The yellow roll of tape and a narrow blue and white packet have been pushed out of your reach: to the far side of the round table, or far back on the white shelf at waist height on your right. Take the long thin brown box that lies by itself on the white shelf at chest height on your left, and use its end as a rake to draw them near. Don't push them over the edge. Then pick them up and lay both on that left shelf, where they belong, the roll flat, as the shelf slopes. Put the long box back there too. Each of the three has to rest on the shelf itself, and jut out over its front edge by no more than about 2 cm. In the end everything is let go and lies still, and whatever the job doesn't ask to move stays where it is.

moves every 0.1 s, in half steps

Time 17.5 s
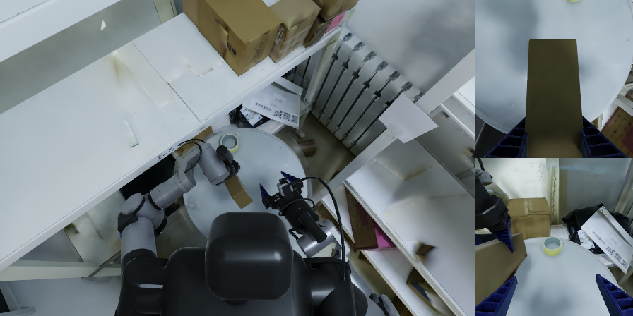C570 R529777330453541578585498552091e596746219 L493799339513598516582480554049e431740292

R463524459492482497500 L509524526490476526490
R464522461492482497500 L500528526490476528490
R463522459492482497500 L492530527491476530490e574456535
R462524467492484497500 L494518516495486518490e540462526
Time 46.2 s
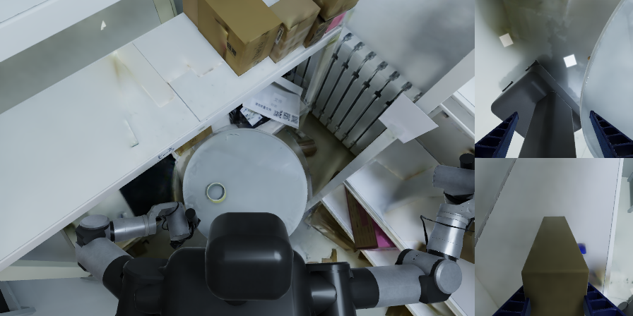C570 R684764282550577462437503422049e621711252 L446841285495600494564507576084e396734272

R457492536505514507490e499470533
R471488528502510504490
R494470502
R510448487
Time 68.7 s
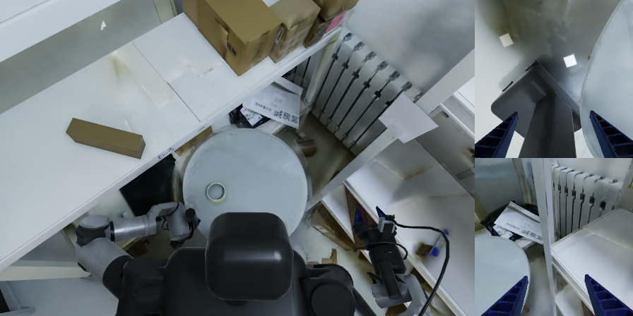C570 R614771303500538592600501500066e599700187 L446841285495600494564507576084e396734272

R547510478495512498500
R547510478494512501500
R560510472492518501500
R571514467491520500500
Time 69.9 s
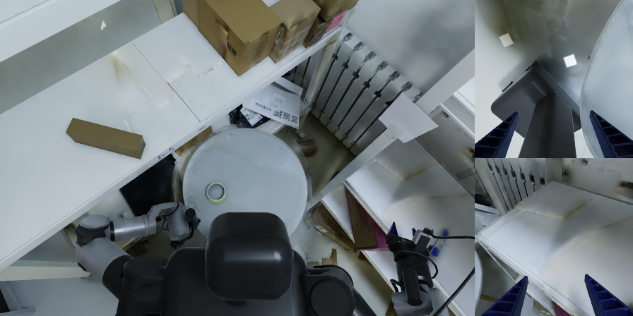C570 R646778287527550582595501468066e599696187 L446841285495600494564507576084e396734272

R545510474496512500500
R545510474496514500500
R556512469494518502500
R567512464492520501500
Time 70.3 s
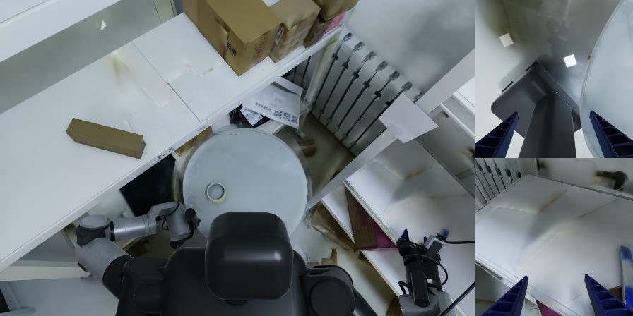C570 R655780282534553577591501459066e600696188 L446841285495600494564507576084e396734272

R545506478496512500500
R544508476496512502500
R555510470494516502500
R560514463494518502500
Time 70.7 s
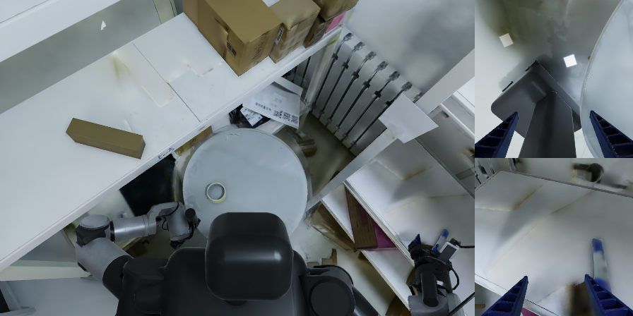C570 R667782276543557570585500448066e603694190 L446841285495600494564507576084e396734272

R543510473496514502500
R535508476496512502500
R533506479496510502500
R531508480496510502500
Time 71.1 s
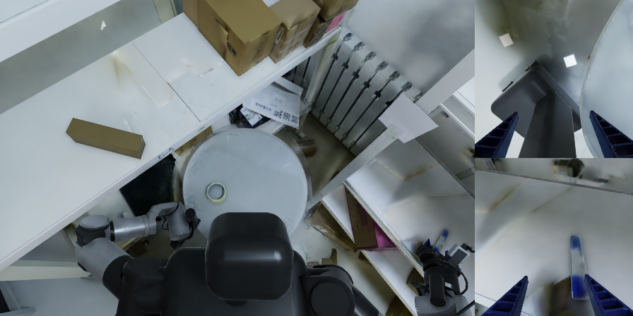C570 R675783271548559565581500441066e605694192 L446841285495600494564507576084e396734272

R525508483496508502500
R520506485498508501500
R516504487498506501500
R513504490499506503500
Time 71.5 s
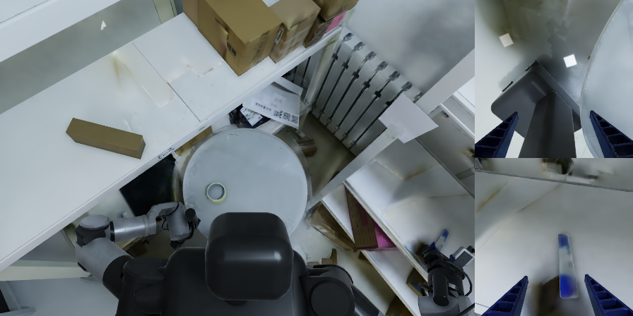C570 R678784269550560562578500437066e606694193 L446841285495600494564507576084e396734272

R513504490
R512506488498504501500
R513506486498504501500
R509504492
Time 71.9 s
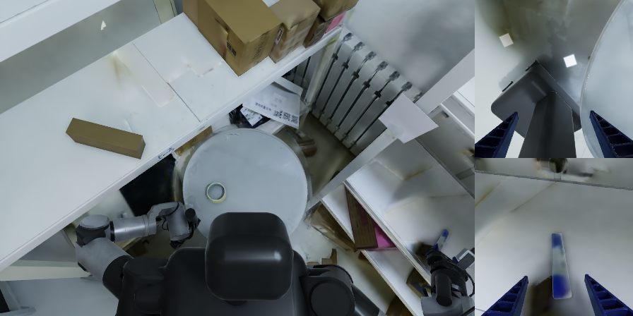C570 R681784267551561560576500435066e607694194 L446841285495600494564507576084e396734272

R505502496
hold
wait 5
R513524510498498501500
R526548519498494501500
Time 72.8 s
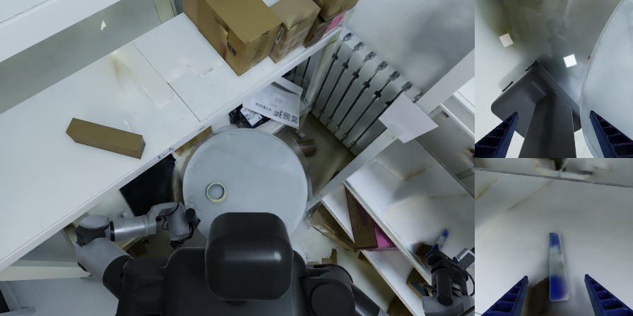C570 R683788268550562561577500436066e609695197 L446841285495600494564507576084e396734272

R521540517500494500500
R519536514
R519536518499498498500
R514526518
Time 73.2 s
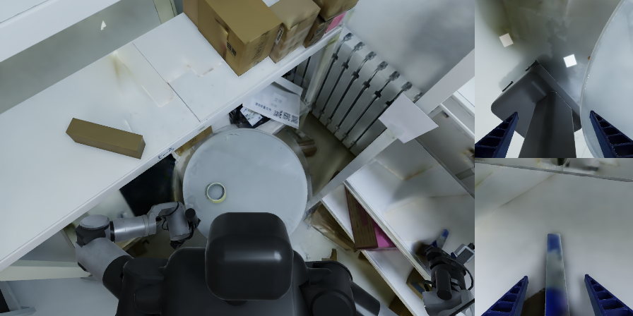C570 R687795272549562562578500438066e613701203 L446841285495600494564507576084e396734272

R510522513
R510522513
R508520514
R507516510
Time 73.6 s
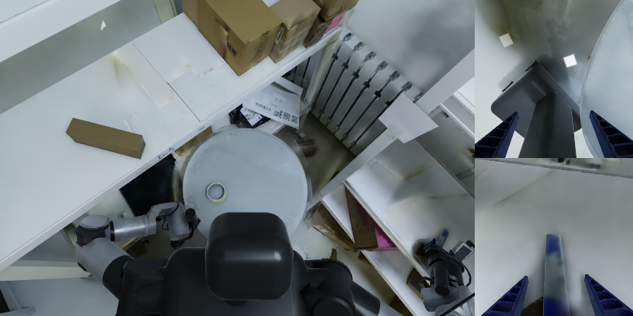C570 R688799274549561562578500438066e614705206 L446841285495600494564507576084e396734272

R505508507
R505508507
R505510507
R504512509
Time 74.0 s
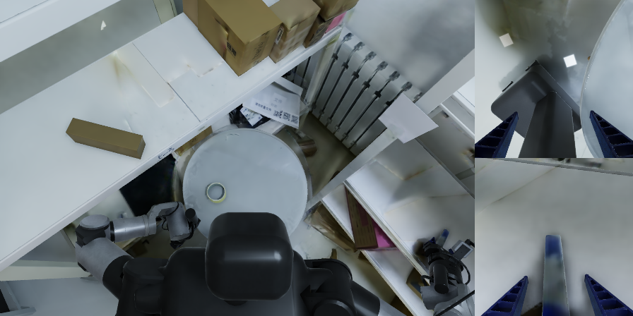C570 R689801275549561562578500438066e615707208 L446841285495600494564507576084e396734272

R506512508
R502506506
hold
hold
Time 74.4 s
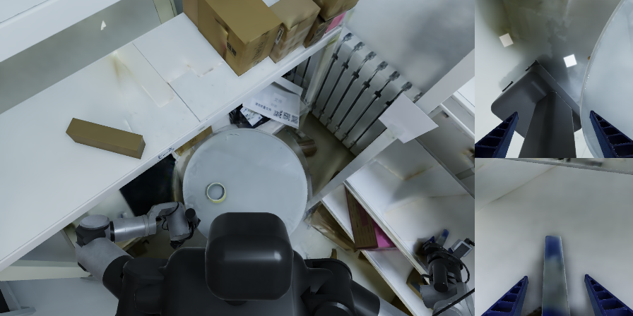C570 R690802276549561562578500438066e615708209 L446841285495600494564507576084e396734272

hold
hold
R501500502500498500460
R501500502500498500460
R500500500500500500460
